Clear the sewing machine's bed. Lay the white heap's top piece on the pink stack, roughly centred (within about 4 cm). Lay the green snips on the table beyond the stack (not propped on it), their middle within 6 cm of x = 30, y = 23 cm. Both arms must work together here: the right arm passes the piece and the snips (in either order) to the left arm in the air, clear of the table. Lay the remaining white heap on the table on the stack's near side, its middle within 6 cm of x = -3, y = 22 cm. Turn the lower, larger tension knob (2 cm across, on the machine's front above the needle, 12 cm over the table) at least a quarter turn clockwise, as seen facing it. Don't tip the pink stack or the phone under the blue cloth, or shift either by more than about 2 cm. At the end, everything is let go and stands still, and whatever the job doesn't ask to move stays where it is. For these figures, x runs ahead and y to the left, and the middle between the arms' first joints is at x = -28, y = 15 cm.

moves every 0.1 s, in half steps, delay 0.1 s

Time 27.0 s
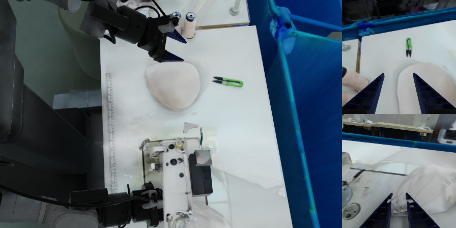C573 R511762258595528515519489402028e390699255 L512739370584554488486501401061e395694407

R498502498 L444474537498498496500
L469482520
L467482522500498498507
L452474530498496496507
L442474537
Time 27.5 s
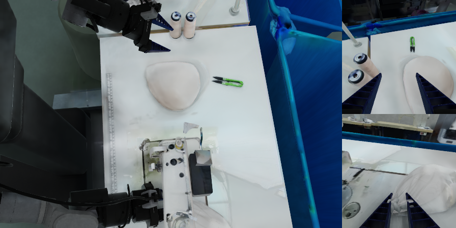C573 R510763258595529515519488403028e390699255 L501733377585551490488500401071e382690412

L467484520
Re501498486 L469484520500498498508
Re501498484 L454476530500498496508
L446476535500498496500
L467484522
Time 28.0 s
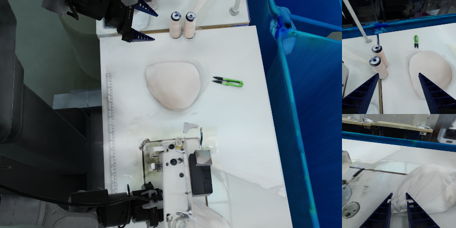C573 R510763258594529515519488403028e390698253 L489728385587549491489500401080e369682415

L473488517500498498508
L473484517498498498508
L473488517
L479490513
L483492511
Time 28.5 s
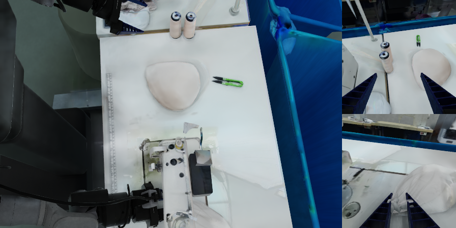C573 R510763258594529515519488403027e390698253 L482724390587548492491500400088e360675416

L485492509
L490492507500498498500e482492491
L490494505e485496489
L490494505
Re501498488 L492494506
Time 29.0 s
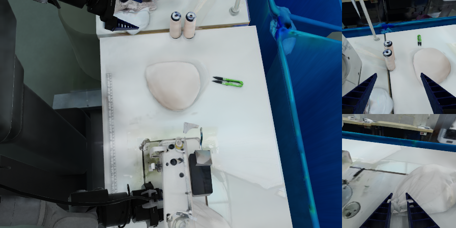C573 R510763258594529515519488403027e390698252 L479723392588547493492500400088e356672416

Re501498486 L492496504
L496498502
hold
hold
hold
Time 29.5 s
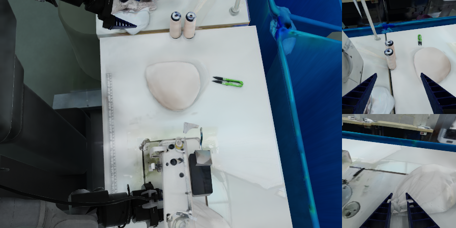C573 R510763258594529515519488403027e390698251 L477722393588547493491500400088e355670416

hold
hold
hold
hold
hold
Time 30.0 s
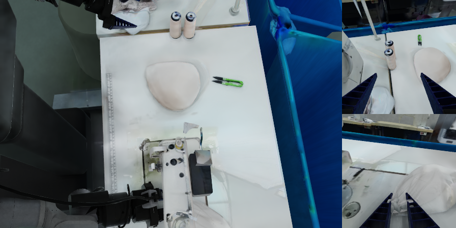C573 R510763258594529515519488403027e390698250 L477722393588547493492500400088e355670416

hold
R474492497502496504490
R454486496504492508490
R454484498502490508490
R478486505502494504490
R480490503502496504476
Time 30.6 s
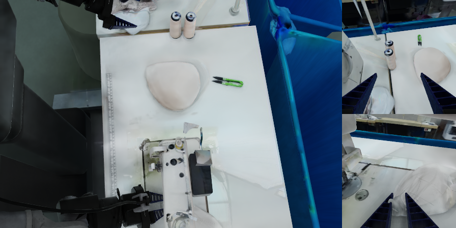C573 R503761257592534520524491403023e384693242 L477722393588547493492500400088e355670416

R478488503502494504481
R478490499500494504481
R484490501502496502481
R488490503
R488492503502498502490
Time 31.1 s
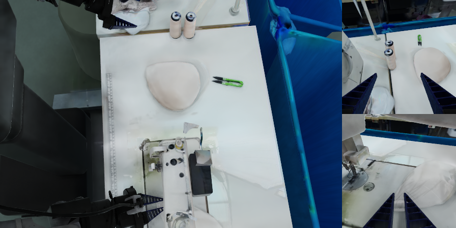C573 R498759257590537523528492404020e381689236 L477722393588547493492500400088e355670416

R488492501
R490492499500496502490
R490492501
R496494502
R500496504
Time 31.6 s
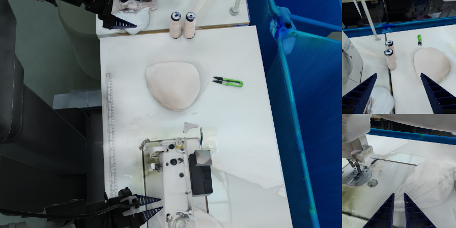C573 R494758256589539525530493405020e379687232 L477722393588547493492500400088e355670416

R502496502
R502496502
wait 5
R472496509501490510490
R441492517503480520490
R447494515501482516490
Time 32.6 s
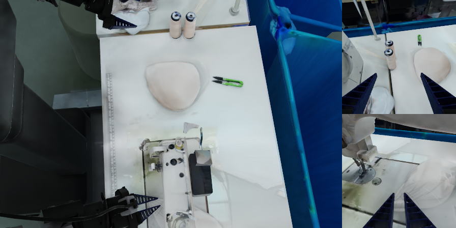C573 R491757257585543530535496406020e380682226 L477722393588547493492500400088e355670416

R451478525497480518490
R442462531493476524490
R444442543487474525490
R449434551485474525490
R464430570489470519490
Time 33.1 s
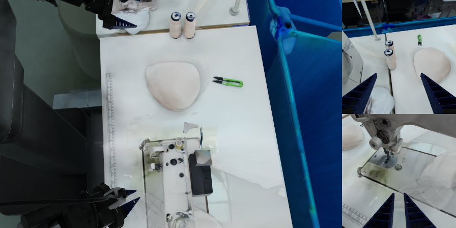C573 R476748264567562540552499415020e390661205 L477722393588547493492500400088e355670416

R472436581491468516490
R486452579494470506490
R498464574498474500490
R502472570498478500490
R504482544498486500490
